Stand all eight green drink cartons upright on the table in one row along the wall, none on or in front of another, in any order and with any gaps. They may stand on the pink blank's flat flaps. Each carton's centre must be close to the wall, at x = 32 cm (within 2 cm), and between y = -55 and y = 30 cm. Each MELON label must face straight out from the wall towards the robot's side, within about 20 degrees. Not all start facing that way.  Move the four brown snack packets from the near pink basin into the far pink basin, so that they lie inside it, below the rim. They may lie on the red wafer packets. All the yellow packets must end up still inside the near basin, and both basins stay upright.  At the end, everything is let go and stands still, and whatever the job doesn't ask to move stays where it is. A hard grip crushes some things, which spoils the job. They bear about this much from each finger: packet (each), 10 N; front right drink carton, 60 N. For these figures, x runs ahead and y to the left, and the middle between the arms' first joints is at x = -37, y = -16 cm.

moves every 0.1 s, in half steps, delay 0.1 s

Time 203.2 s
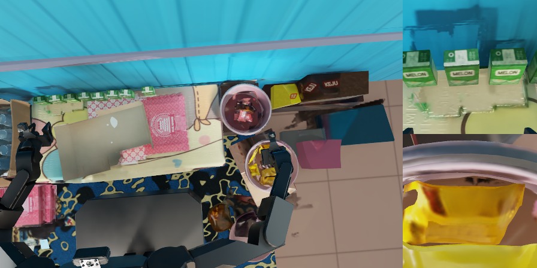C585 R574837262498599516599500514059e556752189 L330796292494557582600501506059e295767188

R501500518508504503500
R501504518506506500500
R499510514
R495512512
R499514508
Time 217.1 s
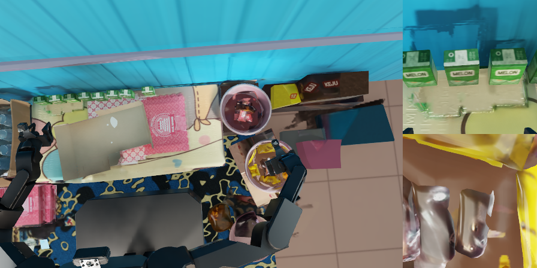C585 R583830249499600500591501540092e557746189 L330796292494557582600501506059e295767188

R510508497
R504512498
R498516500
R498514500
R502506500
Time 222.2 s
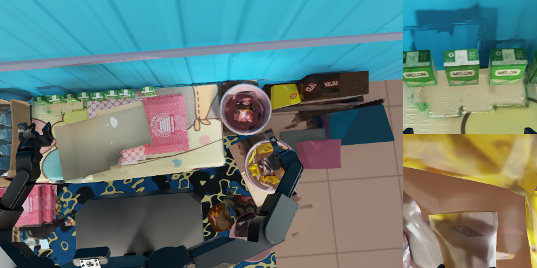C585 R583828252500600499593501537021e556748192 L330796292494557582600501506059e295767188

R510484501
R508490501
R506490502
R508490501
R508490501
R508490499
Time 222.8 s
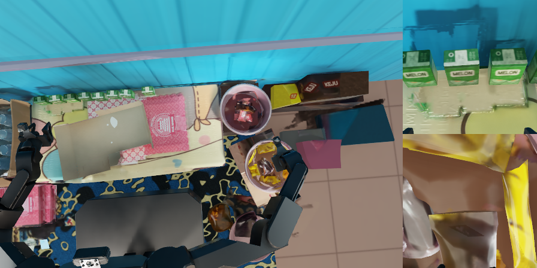C585 R583827252500600499593501538021e557745190 L330796292494557582600501506059e295767188

R508492499
R504496498
hold
R485494519
R469488540
R451482565504502502500
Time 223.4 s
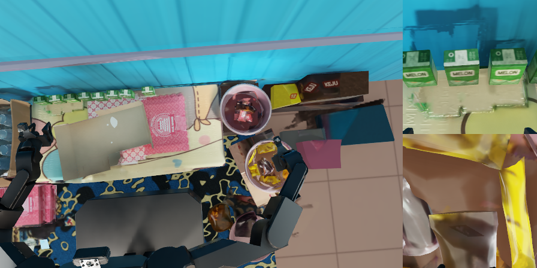C585 R584826252502600497593499536021e557746191 L330796292494557582600501506059e295767188

R434482583510504505500
R426488583512502507500
R430490577514508507500
R436490578516516507500
R432492575515516509500
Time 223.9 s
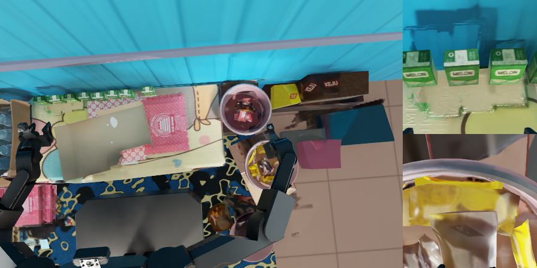C585 R573824267502600503597497526021e554750195 L330796292494557582600501506059e295767188

R448494554511506509500
R450492555514508507500
R451490563516518503500
R433492573516516505500
R440496554512504507500
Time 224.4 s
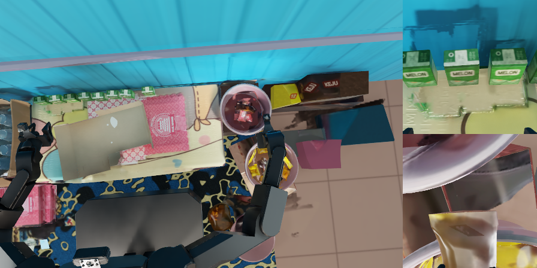C585 R565823278501599511599498512021e552753198 L330796292494557582600501506059e295767188

R448494554512506505500
R457490561514516501500
R438490576518518503500
R440492556512506505500
R448492552510506503500e482508529
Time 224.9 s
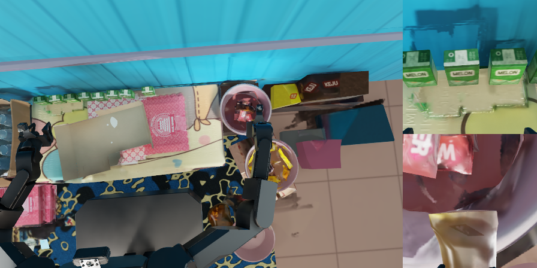C585 R554824290501598520600499499021e548759204 L330796292494557582600501506059e295767188

R457488561514518499500e477510534
R441492568514516499500
R425518567514512501500
R433528565514516499500
R457520541508510501500
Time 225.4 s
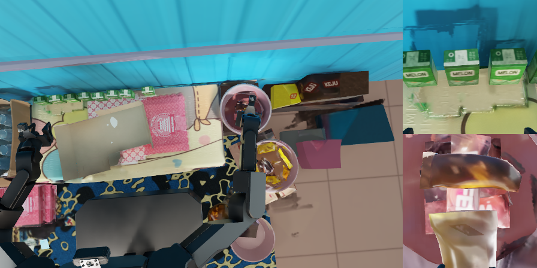C585 R545824303507595531598499482021e542764211 L330796292494557582600501506059e295767188

R474538526
R490550523
R491554517
R483550513
R493540510
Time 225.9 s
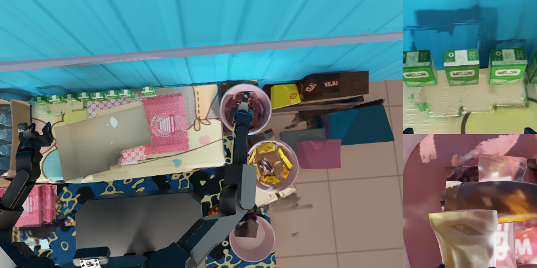C585 R540836309507594534598500480021e534768217 L330796292494557582600501506059e295767188

R499532508
R495528508
R491520509
R491516509
R493514510
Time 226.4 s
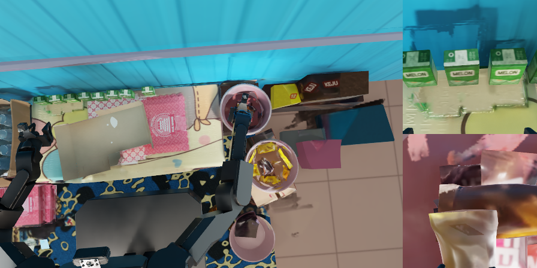C585 R541843309507594533598500479021e531770220 L330796292494557582600501506059e295767188

R491512509
R491514507
R489514507
R489510507
R490506505
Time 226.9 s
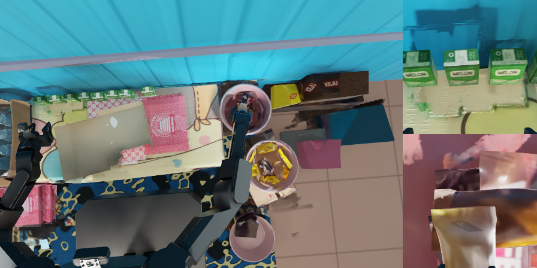C585 R542845310507594534598500479021e529770222 L330796292494557582600501506059e295767188

R490504503
R490504503
R490504505
R490504505
R492502503
R492502503
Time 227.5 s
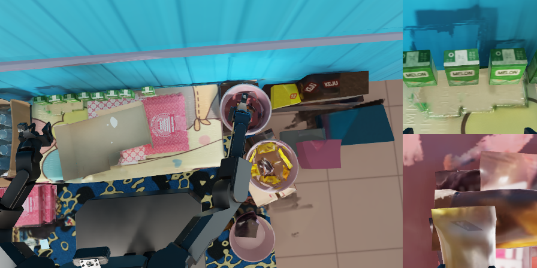C585 R541845310507594533598500479021e528770223 L330796292494557582600501506059e295767188

R494502502
R494502502
R496500502
hold
hold
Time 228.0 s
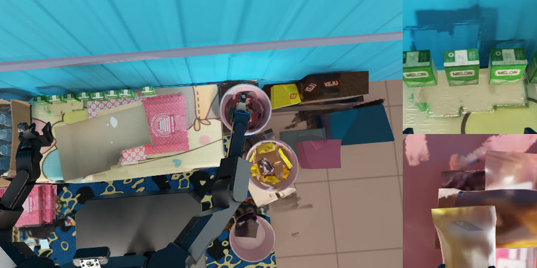C585 R540846310507594533598500480021e528770223 L330796292494557582600501506059e295767188

hold
hold
R500500500500502500514
R500500500500502500512
R500500500500500500508
R506498498
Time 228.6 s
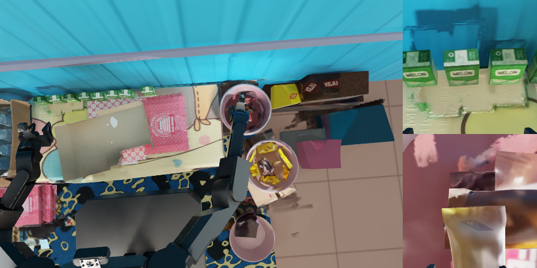C585 R539846311507594533598500480032e528770223 L330796292494557582600501506059e295767188

R506498496
R506500496
R506476496
R506452494
R500418496
R515396487
R524400480506498500500
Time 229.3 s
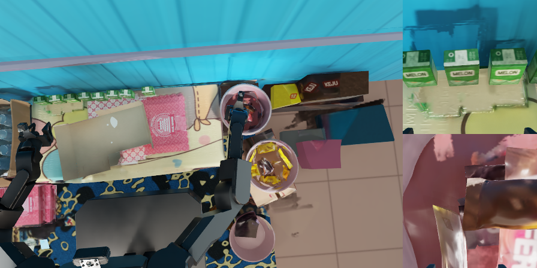C585 R538835309508595531598498480032e533768219 L330796292494557582600501506059e295767188

R520414473504494502500
R532450450496488502500
R545470437494484502500
R544482447494490502500
R546488447494492500500
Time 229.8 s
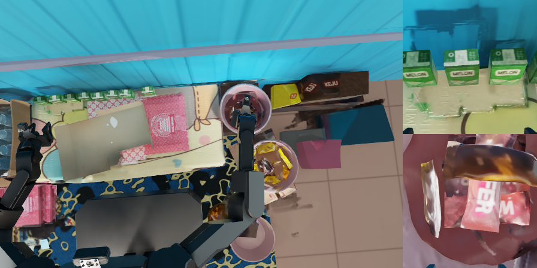C585 R543824300504596528599499489032e543763209 L330796292494557582600501506059e295767188

R538488445496486502500
R551492430492486499500
R563490426490488499500
R555486434492486499500
R553488436492488499500
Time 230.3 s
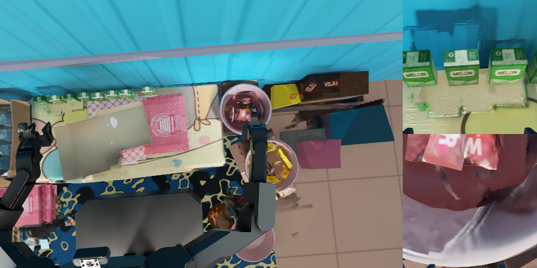C585 R553824284499598520600500504032e551757199 L330796292494557582600501506059e295767188

R551490432492488499500
R555490432492486497500
R555490432492486497500
R553488434492488497500
R555490430490488497500
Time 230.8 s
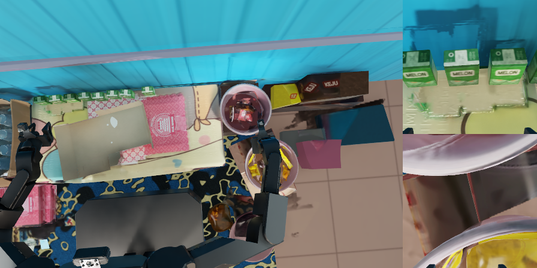C585 R561824270497599513598500518032e556750191 L330796292494557582600501506059e295767188

R555492428490488497500
R559492430490488495500
R558494426488488493500
R555496430488490493500
R549506439488490495500
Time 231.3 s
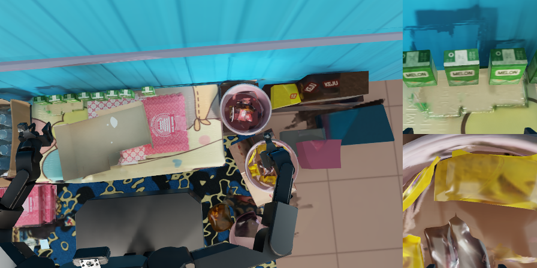C585 R571824255497600505595501531032e559743185 L330796292494557582600501506059e295767188

R542514453490492495500
R533514466494496496500
R522518478
R517520485
R511520489
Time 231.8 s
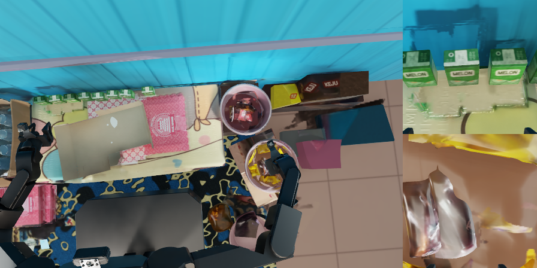C585 R578827248500600501593500536032e559741184 L330796292494557582600501506059e295767188

R507520490
R499522492
R496524494
R498522494
R501522492
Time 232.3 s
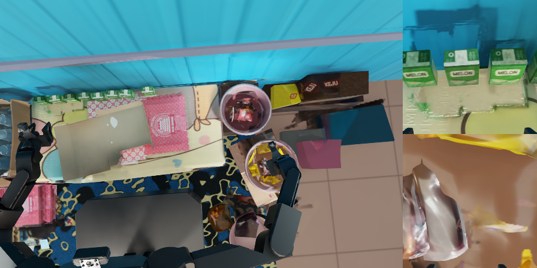C585 R579831247500600501593499536032e559743184 L330796292494557582600501506059e295767188

R500516496
R500510496e498514496
R498506498
R496502502
hold
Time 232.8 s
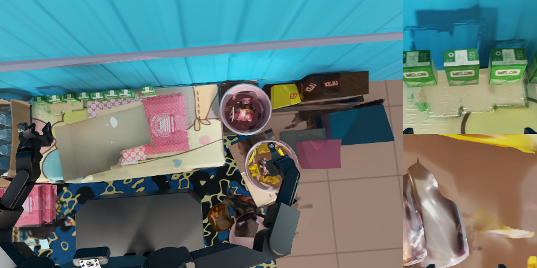C585 R579833246500600500593500537032e559745185 L330796292494557582600501506059e295767188

hold
R494508500500496500506
R490516501500492500506
R482528503500486500500
R478532504500484500500
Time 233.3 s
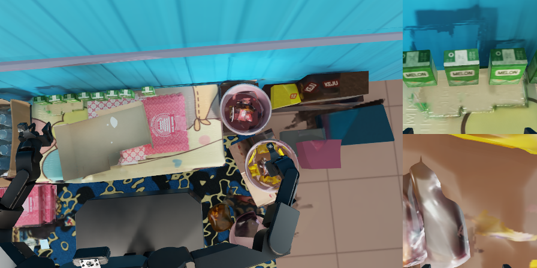C585 R578835246501600500591499542037e558746185 L330796292494557582600501506059e295767188

R484520505500492502500
R490518503498496502500
R496518506500496500500
R493518510
R493516508
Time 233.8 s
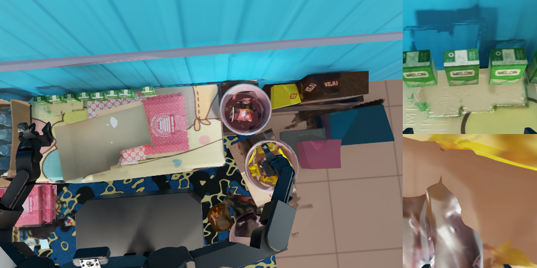C585 R575841246500600500589500546037e557750186 L330796292494557582600501506059e295767188

R497512508
R500512506
R498514506
R497516508
R496514506
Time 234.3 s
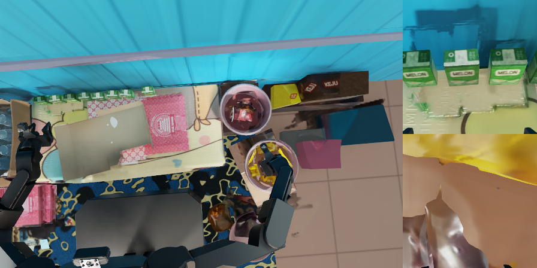C585 R575843247500600500588500547038e556752188 L330796292494557582600501506059e295767188

R494512504
R492510501
R492510501
R492510501
R492510499
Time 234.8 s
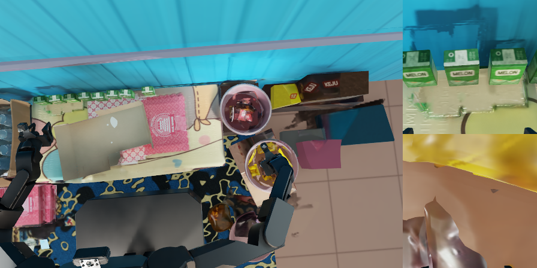C585 R575843247500600501589499546038e556752188 L330796292494557582600501506059e295767188

R492510499
R492508499
R492508499
R492508501498498500495
R492508501498498500495
R492508501498498500495
R494508500500498500495
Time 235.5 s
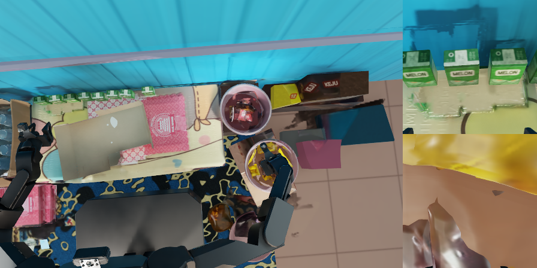C585 R575844247501600500589499547033e556752188 L330796292494557582600501506059e295767188

R494508500500498500495
R494506500498498500495
R494506500498498500495
R494508500498498500495
R494508500498498500495
